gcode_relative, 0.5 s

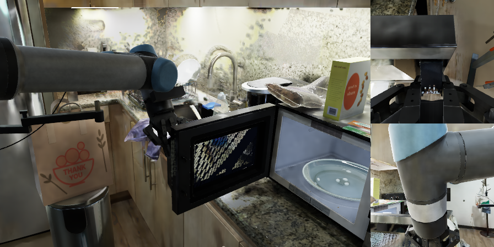R 449 295 210, 17 -50 -85, -95 -31 -1, 22. Camera 262 -442 580, 27 89 -36, 96 -29 0

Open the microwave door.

G91 G1 X-1.1 Y3.1 Z0.0 A0.0 B0.0 C-0.6 S0.0
